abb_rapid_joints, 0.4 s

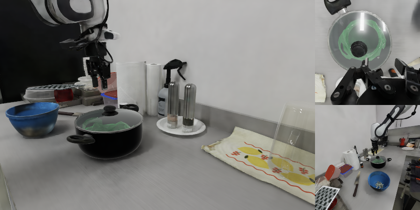R joints 1 18 6 -118 -5 139 11, 596 71 218, 4 0 -100, 1 100 0, 66. Camera 239 -596 368, 68 68 -29, 71 -70 2
MoveAbsJ [1.2,18.2,5.7,-118.4,-5.3,139.2,11.2], vmax, fine, tool0;
g_MoveTo 66.4;

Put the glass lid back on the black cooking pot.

MoveAbsJ [5.0,17.3,7.4,-117.8,-5.2,135.4,16.5], vmax, fine, tool0;
g_MoveTo 66.1;
